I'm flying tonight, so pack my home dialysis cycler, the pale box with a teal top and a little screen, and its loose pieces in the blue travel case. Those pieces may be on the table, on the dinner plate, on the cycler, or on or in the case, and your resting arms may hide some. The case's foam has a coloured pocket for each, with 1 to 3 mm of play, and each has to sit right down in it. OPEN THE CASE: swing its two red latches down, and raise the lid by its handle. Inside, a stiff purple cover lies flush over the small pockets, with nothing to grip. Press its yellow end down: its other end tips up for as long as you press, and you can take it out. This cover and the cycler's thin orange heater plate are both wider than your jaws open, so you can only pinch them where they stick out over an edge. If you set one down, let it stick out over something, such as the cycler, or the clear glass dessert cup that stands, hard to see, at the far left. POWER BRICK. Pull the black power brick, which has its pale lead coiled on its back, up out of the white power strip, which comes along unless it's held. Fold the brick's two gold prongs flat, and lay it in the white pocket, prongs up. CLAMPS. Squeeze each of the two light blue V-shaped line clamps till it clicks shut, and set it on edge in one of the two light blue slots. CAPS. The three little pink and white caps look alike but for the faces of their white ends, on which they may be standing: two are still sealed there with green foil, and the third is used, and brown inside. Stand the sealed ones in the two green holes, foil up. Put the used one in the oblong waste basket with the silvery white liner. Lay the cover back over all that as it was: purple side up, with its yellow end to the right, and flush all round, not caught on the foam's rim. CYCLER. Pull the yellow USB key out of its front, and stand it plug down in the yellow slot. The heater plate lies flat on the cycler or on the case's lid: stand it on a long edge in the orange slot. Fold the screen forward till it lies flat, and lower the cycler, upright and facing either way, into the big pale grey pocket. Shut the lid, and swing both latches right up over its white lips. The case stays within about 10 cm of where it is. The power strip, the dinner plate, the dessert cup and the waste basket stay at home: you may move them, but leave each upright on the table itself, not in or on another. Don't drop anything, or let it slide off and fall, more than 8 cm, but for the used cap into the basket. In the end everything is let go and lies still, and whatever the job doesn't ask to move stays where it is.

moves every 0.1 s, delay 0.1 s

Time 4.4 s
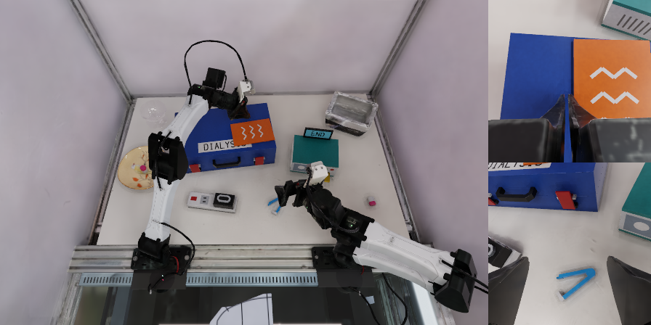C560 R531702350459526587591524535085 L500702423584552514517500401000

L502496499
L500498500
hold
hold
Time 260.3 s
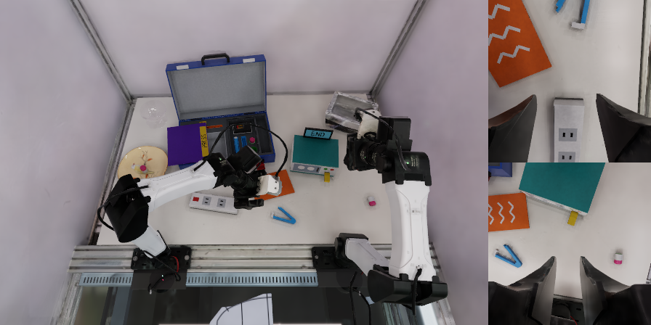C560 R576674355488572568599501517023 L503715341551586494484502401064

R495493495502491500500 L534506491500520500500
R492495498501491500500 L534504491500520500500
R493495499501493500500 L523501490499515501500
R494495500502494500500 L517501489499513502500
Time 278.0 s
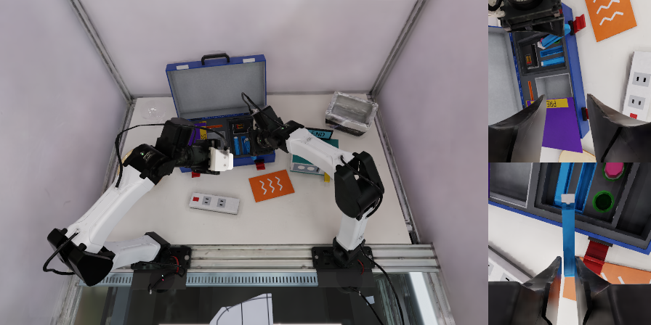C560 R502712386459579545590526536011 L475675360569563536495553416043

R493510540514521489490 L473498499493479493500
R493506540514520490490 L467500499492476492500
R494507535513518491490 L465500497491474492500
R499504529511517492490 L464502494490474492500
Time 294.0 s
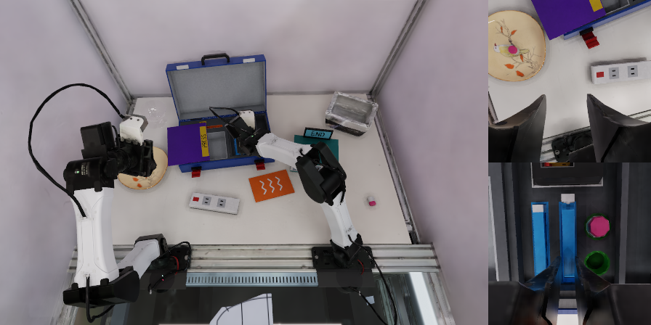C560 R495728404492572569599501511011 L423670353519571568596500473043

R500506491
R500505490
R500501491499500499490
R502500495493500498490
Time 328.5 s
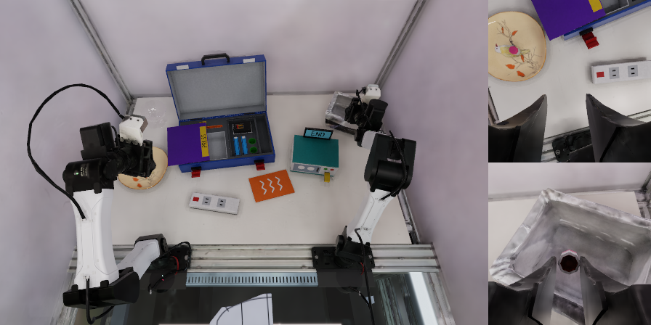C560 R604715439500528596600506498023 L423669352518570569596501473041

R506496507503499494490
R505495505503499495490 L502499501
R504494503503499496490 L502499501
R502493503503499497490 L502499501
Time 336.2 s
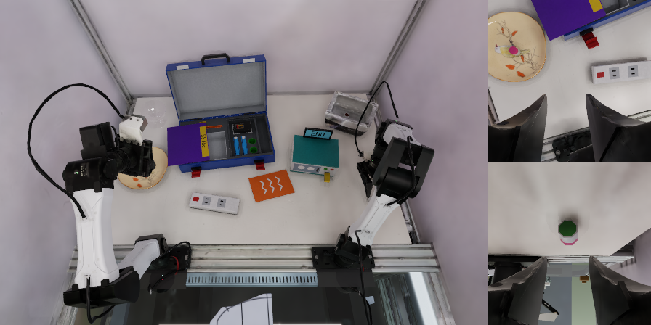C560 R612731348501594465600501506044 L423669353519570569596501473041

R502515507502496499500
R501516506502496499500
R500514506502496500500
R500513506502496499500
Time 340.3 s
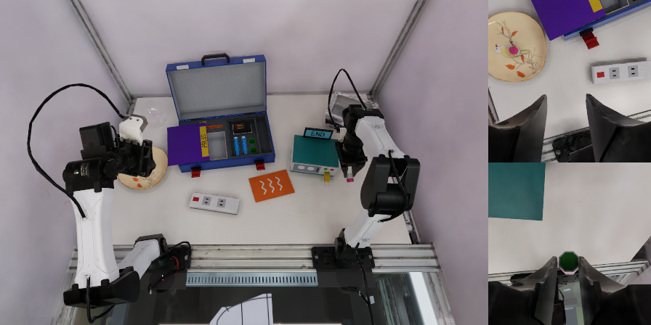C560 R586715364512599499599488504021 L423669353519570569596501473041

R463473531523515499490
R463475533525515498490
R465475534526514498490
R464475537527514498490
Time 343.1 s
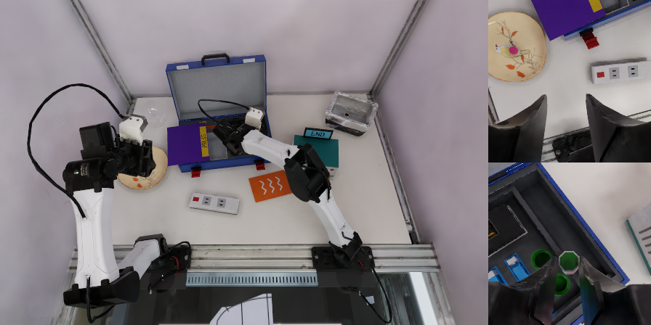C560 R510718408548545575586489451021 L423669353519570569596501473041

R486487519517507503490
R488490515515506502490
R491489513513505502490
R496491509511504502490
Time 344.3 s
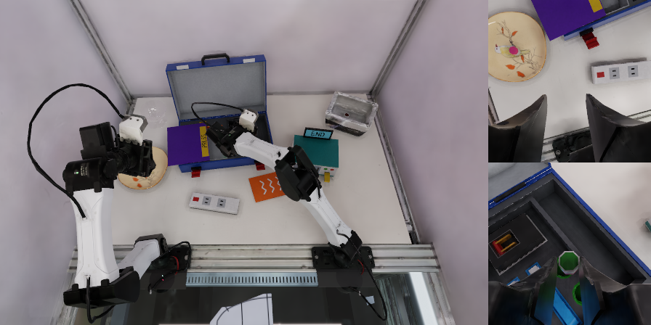C560 R505720412551537578584496446021 L423669353519570569596501473041

R500495506507503502490
R501494506507503502490
R501495505506503502490
R501497504505502501490
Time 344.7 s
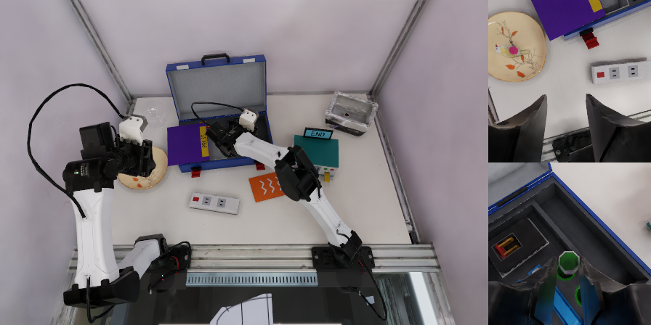C560 R505719413552535578584498445021 L423669353519570569596501473041

R501499502
hold
hold
hold
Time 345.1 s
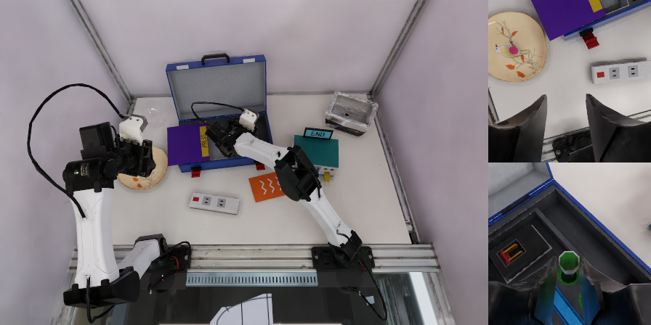C560 R505718414553532579583501444021 L423669353519570569596501473041

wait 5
R499502499
R497504498498499500490
R496505498
R495506497
R495507497
R495506498
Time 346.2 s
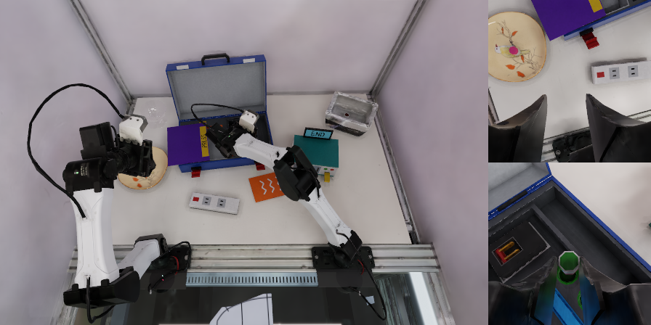C560 R505721414553532578583500444021 L423669353519570569596501473041

R495503499
R496504499
R496507499
R496506499
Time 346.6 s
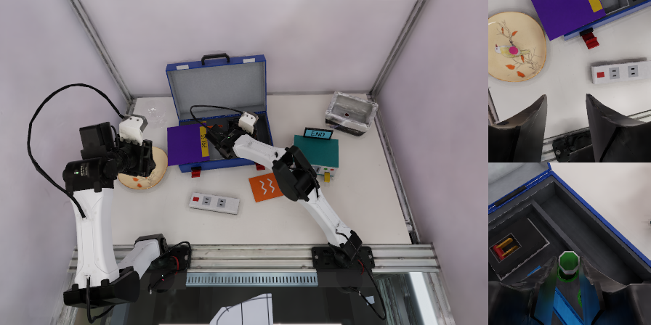C560 R505722413553532578583499444021 L423669353519570569596501473041

R496505499
R496503500
R496501500
R496501500
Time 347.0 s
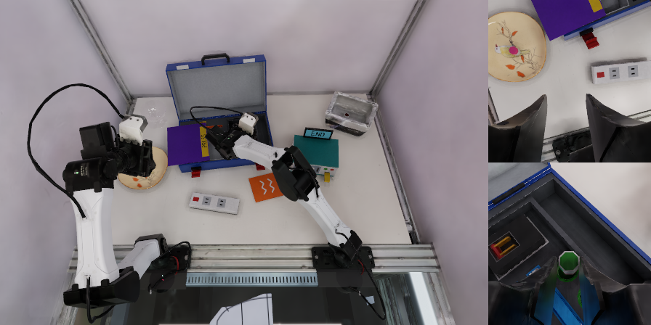C560 R505723413553532578583499444021 L423669353519570569596501473041

R496501499
R496501499
R497501499
R498501500
hold
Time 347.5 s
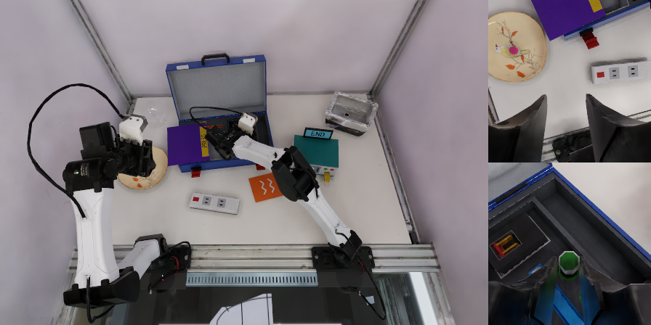C560 R504723413553532579583500444021 L423669353519570569596501473041

hold
hold
R500502500
R501503501
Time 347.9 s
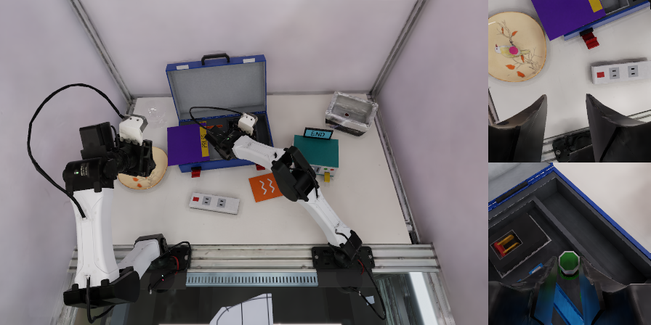C560 R504723413552533579583500444021 L423669353519570569596501473041

R502504501
R502505501
R502504501
R502503501
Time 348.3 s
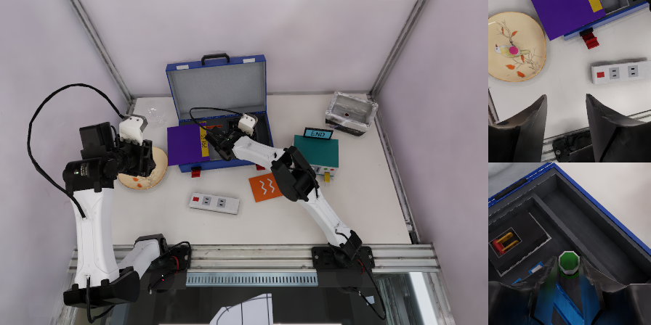C560 R504724413552533579583501445021 L423669353519570569596501473041

R502503501
R502503502
R501503502
R501503502
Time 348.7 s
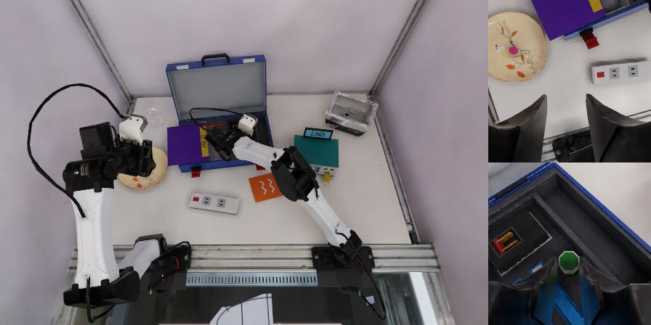C560 R503725413552533579583501445021 L423669353519570569596501473041

R502502502
R502503502
R502506502
R502509501
R502511502
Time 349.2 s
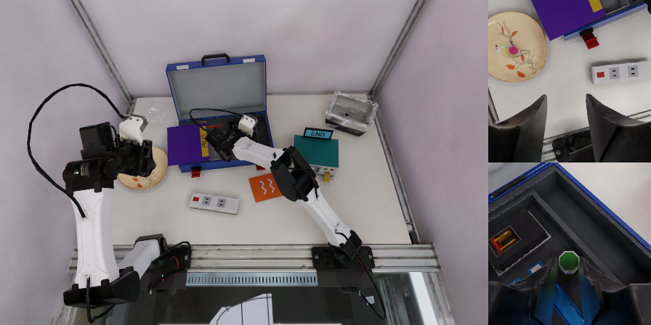C560 R504726413552533579583501445021 L423669353519570569596501473041

R502509502
R502505502
R502501502
R502500502
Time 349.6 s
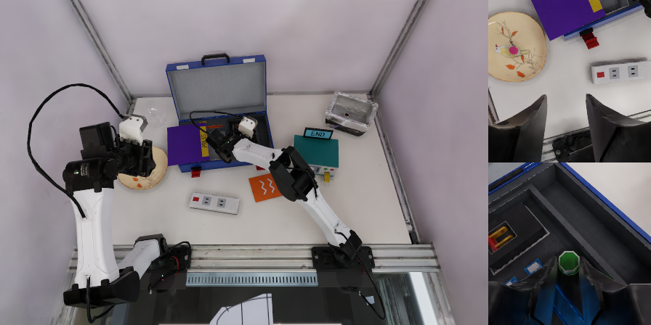C560 R504728413552533579583501445021 L423669353519570569596501473041

R502500501
R502500502
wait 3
R500499500500500500514
R500499500500500500512
R500499500500500500511
hold
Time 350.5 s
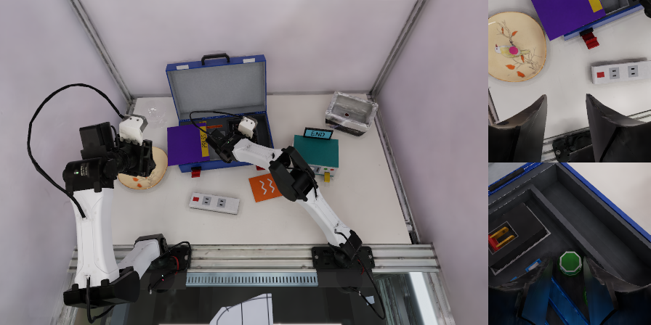C560 R503728413552533579583501445032 L423669353519570569596501473041

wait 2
R502489498 L492512506497496500500
R503478497 L485523513494492500500
R504468497 L478534520491489500500
R502466498 L480533518491489500500
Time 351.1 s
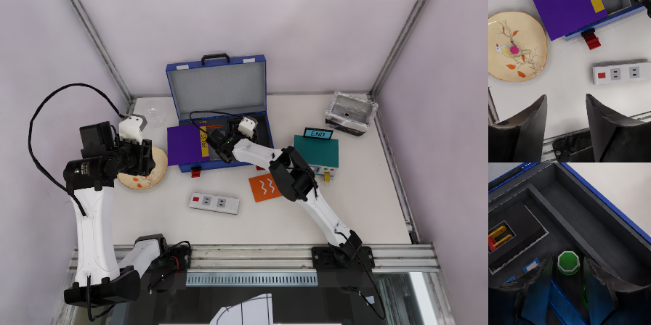C560 R504729413552533578583499445032 L422671354517572568597500475041

R510459492500496502500 L478534519491488500500
R518453486499493504500 L477533519492487500500
R527449479498490504500 L473536520492486501500
R526450483498492500500 L478530516493488501500
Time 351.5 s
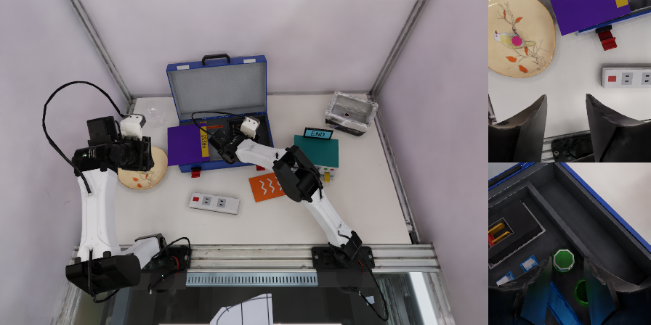C560 R506726410548537580586500448033 L416681360512579561599497485041

R530453484498493498500 L477533517492488501506
R524463487498491502500 L476533517492487501506
R527470479496489502500 L472539519491485500500
R519471485498490503500 L477534514492487500500
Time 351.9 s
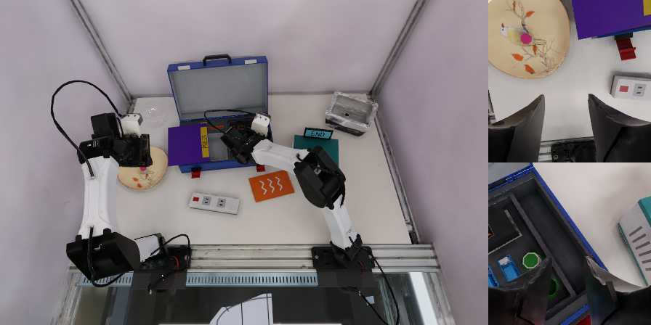C560 R516717402544540580589493455033 L411690366506583555600497495046

R517463488500490506500 L478534514492487500500
R518464487499490506500 L477532515492487501500
R525467480497488505500 L473538517491485501500
R519470485498491504500 L477532513492487501500
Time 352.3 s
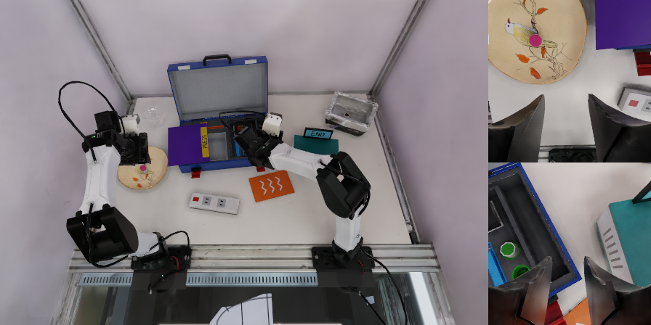C560 R524711396536545582593492463033 L405699372501588548600496505046

R518470485499490505500 L476530513492487501500
R519472483498489504500 L476528515493487502500
R526475476495487503500 L472533518491485502500
R521475482497490503500 L476524516494487502500
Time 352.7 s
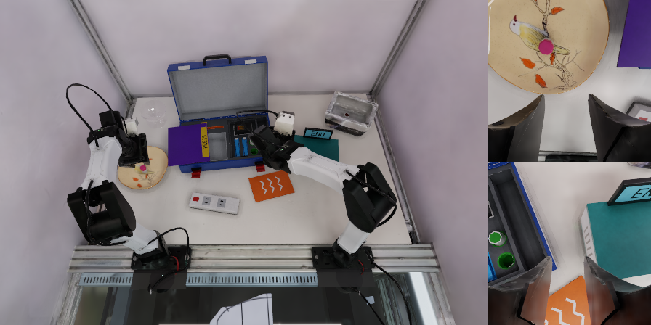C560 R532704390528549582596493471033 L400710376497592539599496515046

R520473482497489503500 L480513512497490502500
R521478479496488502500 L485503507500492503500
R528481473493486501500 L487501506500493502500
R522482478495489501500 L489502504499494502500
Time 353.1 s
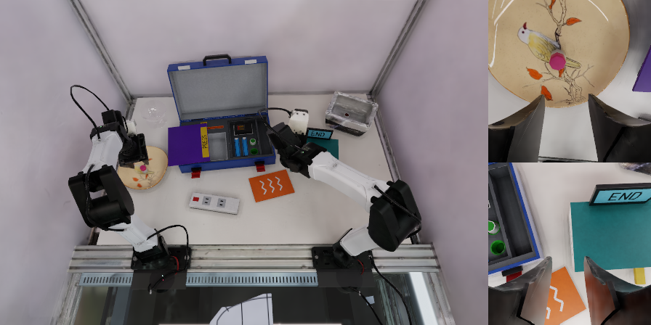C560 R539697385520552583598495480033 L396716380494594534597498523046

R520479477495488501500 L490503502498495502500
R520483476494487501500 L492501500499496502500
R526484472492486500500 L492499499500497502500
R522485476495489501500 L493498499500497501500
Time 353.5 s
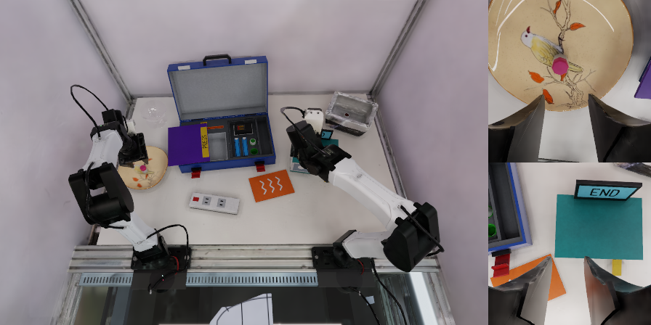C560 R547691379512556582599495488033 L395717381493594533597498525046

R520484475495487501500 L493498499500497501500
R519485474494486501500 L494498499
R523483471493484500500 L496499499
R518482477495487501500
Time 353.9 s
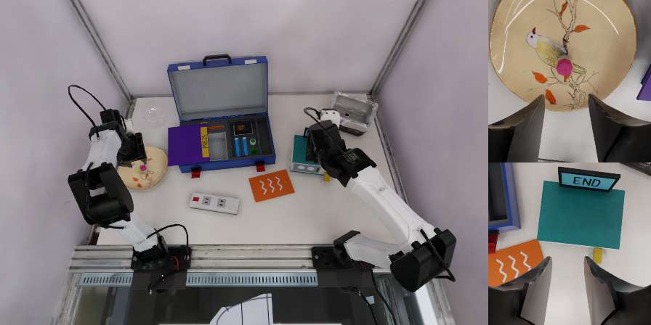C560 R556687372506561579600495496033 L394717381492594533596499527046

R515476476496485502500
R514472477497484503500
R518470475497484503500
R514472478499486503500
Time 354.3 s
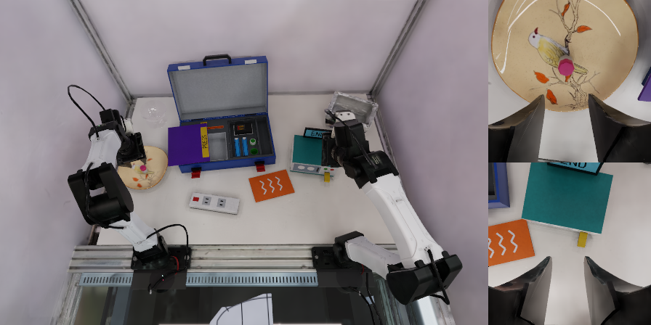C560 R565684365500567574600496504033 L393717381491594533596499527046

R508474479499485502500
R504479482499485502500
R504480484499486502500
R504480487501488502500
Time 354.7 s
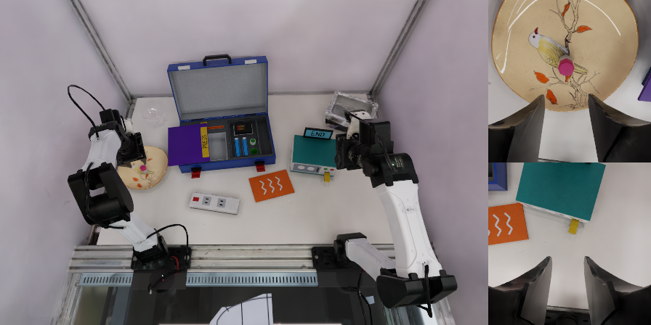C560 R572679359493571571599498512033 L393717381491594533596499527046

R501481489501489502500
R499483492502490502500
R498484494502491502500
R499484495503492502500
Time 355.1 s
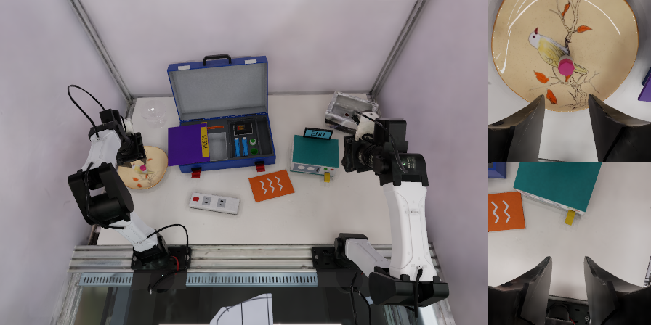C560 R575677356489573568599498517033 L393717381491594533596499527046

R499484496503492502500
R499483496504493502500
R497484498504493502500
R495486499504494502500
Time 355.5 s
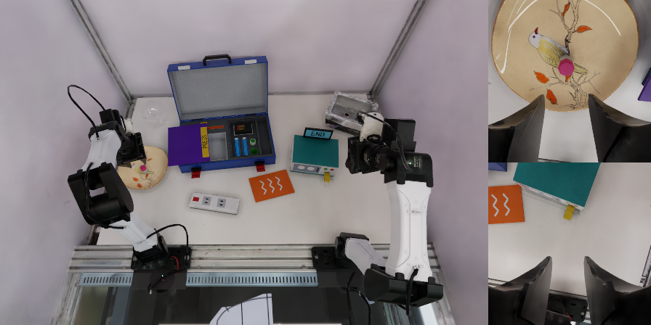C560 R577675354487574566598499520033 L393717381491594533596499527046

R494487501504495502500
R494487502505496502500
R495486503505496502500
R495486503506497502500
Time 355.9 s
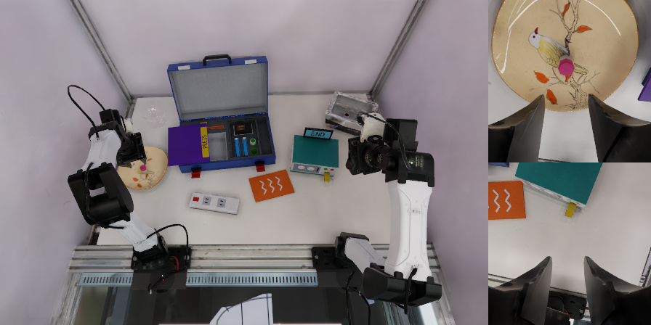C560 R576675353485574565597500522033 L393717381491594533596499527046

R496488503505497502500
R497493502503498501500
R498495502
R499497501
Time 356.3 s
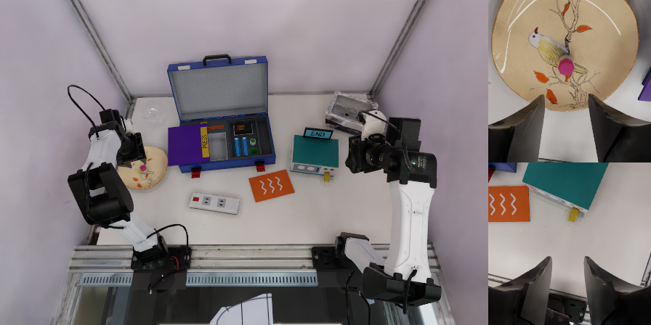C560 R575673354482572567597501525033 L393717381491594533596499527046

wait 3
L500512503
L499521505
L499523506
L498526506
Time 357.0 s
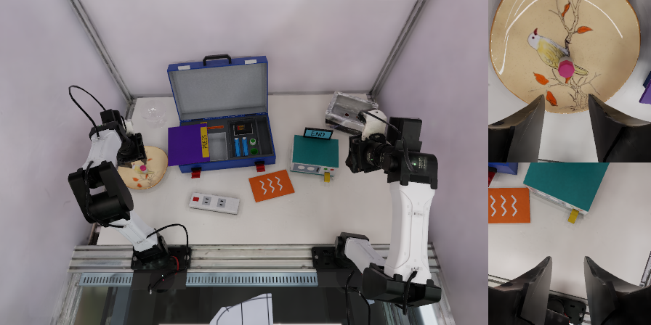C560 R575672354482571568597500525033 L393719381492594532596499527046

L499524505
L498522506
L498520505
L499516505
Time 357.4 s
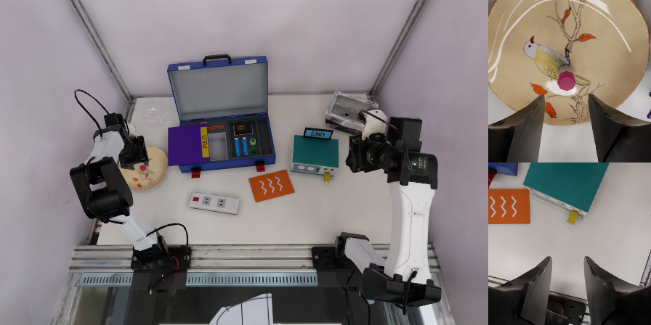C560 R575672354482571568597500525033 L393724382492595531596499527046

L500514503
L501514503
L501515502501501501500
L502517502
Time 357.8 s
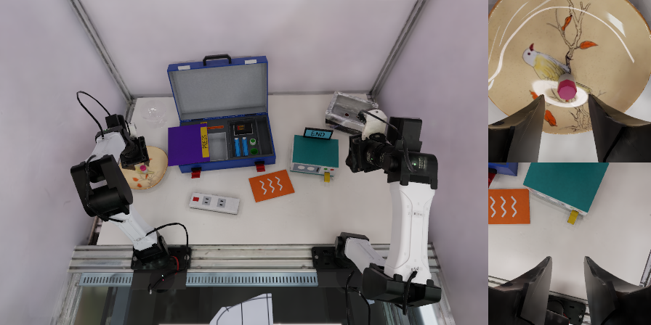C560 R575672354482571568597500525033 L392727384491594532596499528046

L503516501
L503512501
L503509500
L503507500
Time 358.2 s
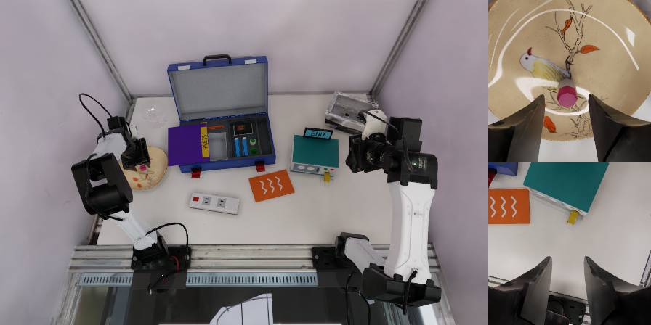C560 R575672354482571568597500525033 L392729384491594532596499528046

L503507500
L503507499
L502506499
L501503500
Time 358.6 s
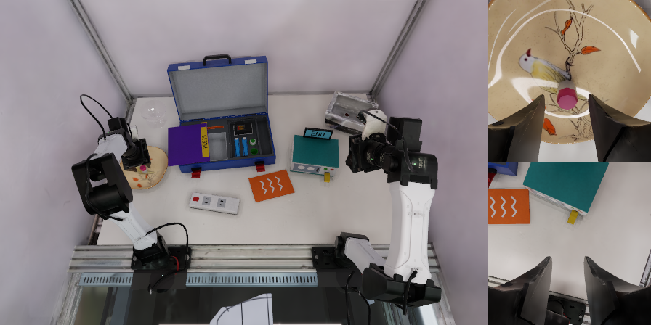C560 R575672354482571568597500525033 L392730384491594533596499528046

hold
hold
hold
hold
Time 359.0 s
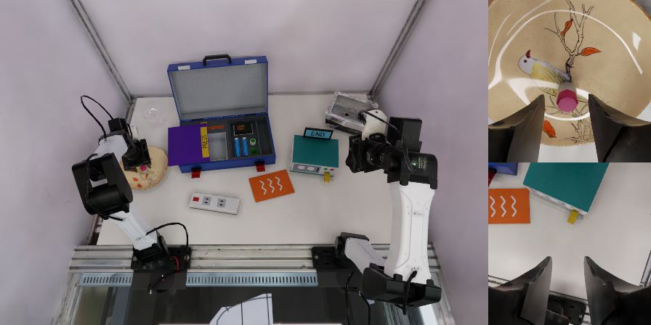C560 R575672354482571568597500525033 L392731384491594533596499528046

hold
L501500499499500500460
L501500499499500500460
L501500499499501500468
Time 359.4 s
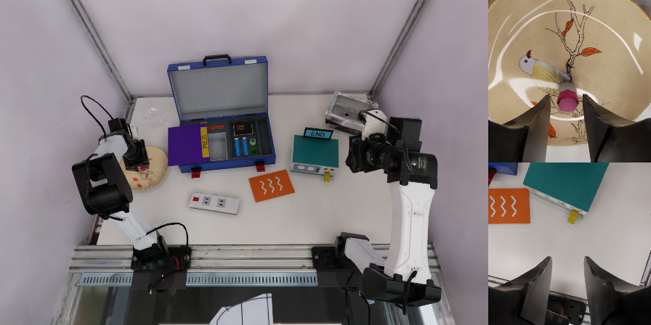C560 R575672354482571568597500525033 L392731384491594533596500528028

L501500499499501500479
L501500499499501500479
L501500499499500500479
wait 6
R486502506495500506500 L505486500501500497490
R472504511490500512500 L510472500503500496490
R472503512490501512500 L510470501503500495490
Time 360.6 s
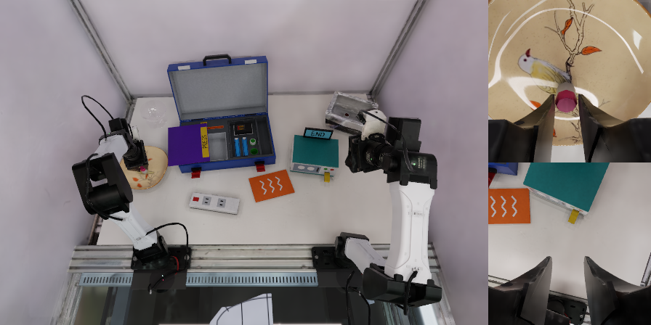C560 R575672354482571568597501525033 L392731384491594532596500527023

R472501513489503513500 L519462505508499492490
R473497512490504514500 L529456509513498488490
R471492510491504514500 L535455509515498485490
R468491511490503515504 L540454510517498482490
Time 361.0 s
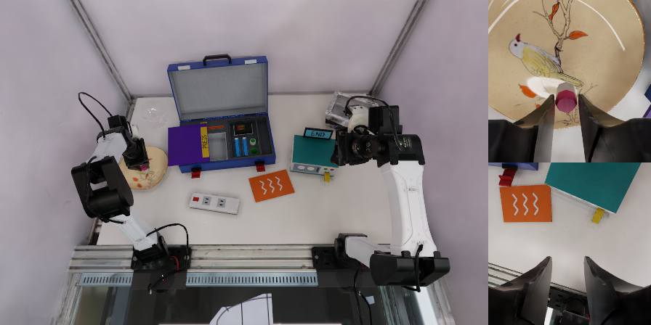C560 R565677359473578557596517523033 L397725382496594533596494528023

R465494510488503517500 L543456509517497481490
R466495509488502517500 L542461507515497481490
R464495508488502518500 L545464506515497479490
R462494509488502518500 L547468503514498478490
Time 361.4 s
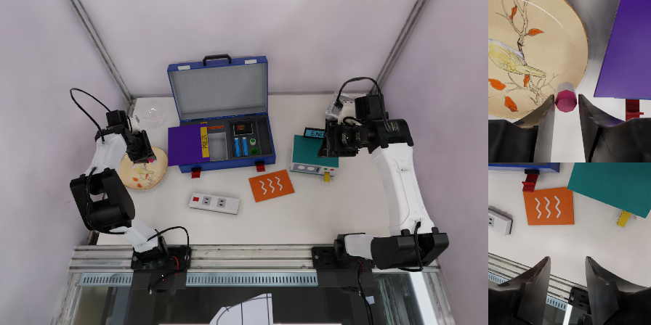C560 R556678363464580548593531518036 L407714384508589545594478528023

R464493508489501517500 L543473502513498479490
R462492511489501518500 L544470506515498479490
R461491514488501519500 L545467510517498478490
R463489513490501518500 L541469511517498480490
